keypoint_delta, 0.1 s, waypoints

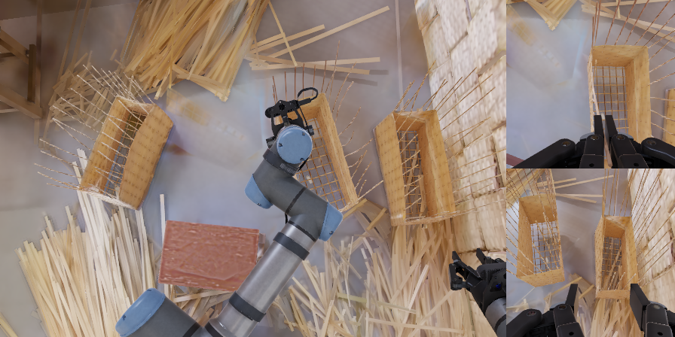R 388 1098 3, -7 79 61, 99 0 12, 49. L -17 1227 336, -6 94 34, 96 -4 28, 4. Camera 1512, -9 98 19, 100 10 0

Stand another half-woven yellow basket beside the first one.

R500499501504502498495502497 L560509487497500498506500501
